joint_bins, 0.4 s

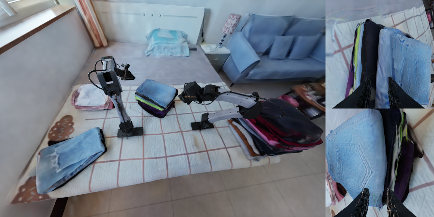R joints 66 56 54 -49 25 98, 174 -99 222, 63 34 -70, -42 -61 -67, 23. L joints 13 123 117 -84 54 31, 432 271 210, 17 -78 -60, -39 -61 69, 22. Camera -272 124 758, 54 -12 -83, -12 -99 6

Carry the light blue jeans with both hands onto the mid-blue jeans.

129 128 127 129 129 129 59 128 130 131 126 127 128 60
